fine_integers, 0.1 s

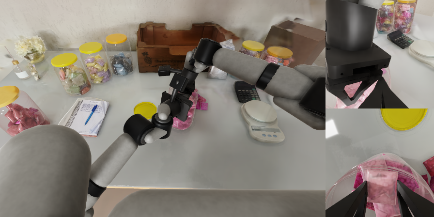R 548 4 150, -6 32 -94, 99 -11 -10, 38. L 492 -26 200, 76 -61 -23, -63 -78 0, 0. Base. Camera 65 60 586, 69 0 -72, 1 -100 0
54789,410,15014,-21350,-18773,-2477,3808,49171,-2637,20037,20598,-7323,16330,0,0,0,0

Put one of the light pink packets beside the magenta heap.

54741,407,14910,-21350,-18773,-2477,3294,48972,-2546,18898,20920,-7378,15880,0,-21,-9,-5
